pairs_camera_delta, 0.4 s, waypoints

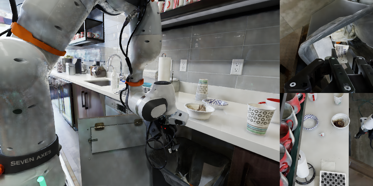R 159 271 672, 20 91 36, -22 -32 92, 26. Camera 269, 3 -98 -21

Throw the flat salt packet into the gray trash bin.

position x=+16 y=+58 z=+26 rotation rx=+1.9 ry=+0.0 rz=-3.5 grip=-26
